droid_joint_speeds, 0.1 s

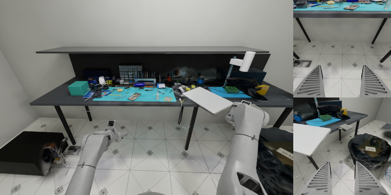R joints -52 8 26 -111 5 -68 -32, 466 -541 92, 54 -57 -62, -73 -69 0, 74. L joints 69 1 -1 -102 0 56 0, 502 240 -55, 74 1 -67, 1 -100 0, 119. Base. Camera -112 22 601, 87 1 -49, 1 -100 -1

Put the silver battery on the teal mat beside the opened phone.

[0.00, 0.00, 0.00, 0.00, 0.00, 0.00, 0.00, 0.39, 0.00, 0.00, 0.00, 0.00, 0.00, 0.00, 0.00, 0.01, 0.036, 0.014, 0.06]
